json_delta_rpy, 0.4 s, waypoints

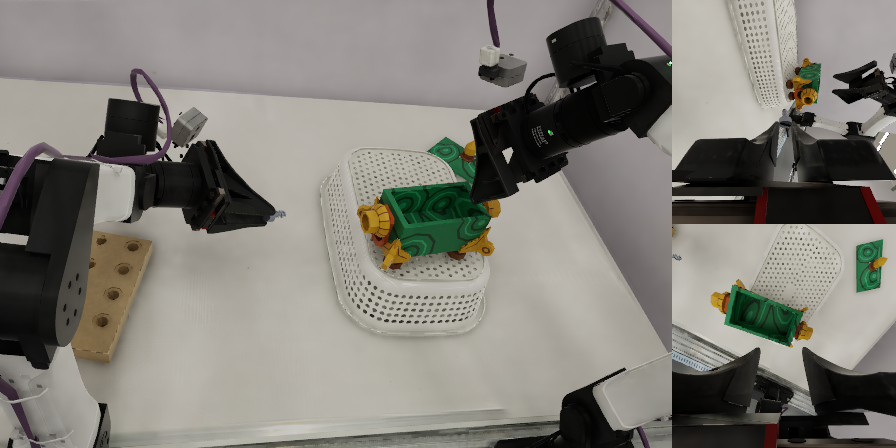R 279 -196 246, 49 29 -82, 51 -86 0, 67. L 307 96 157, 30 -90 -31, -9 -35 93, 20. Camera -249 190 731, 66 -24 -71, -15 -97 19

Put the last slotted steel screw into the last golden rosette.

{"right": {"position": {"x": 0.0, "y": 0.0, "z": -0.1}, "rotation": {"roll": 0.0, "pitch": 0.1, "yaw": 0.0}}, "left": {"position": {"x": -26.1, "y": -95.1, "z": 13.1}, "rotation": {"roll": -16.8, "pitch": -8.2, "yaw": -6.6}, "grip": 0.00}}
